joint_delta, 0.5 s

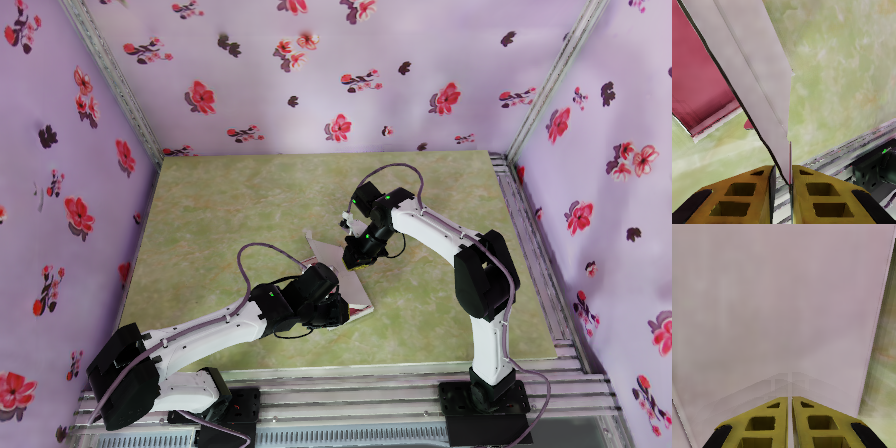R joints 33 116 94 -62 -30 13, 299 -11 106, -20 47 -86, 33 -80 -51, 0. L joints -56 73 47 -27 7 -55, 169 15 130, 22 -56 -80, -12 -83 55, 8. Camera -150 43 986, 55 -2 -84, -3 -100 1

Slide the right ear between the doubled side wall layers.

L512477492504506789499
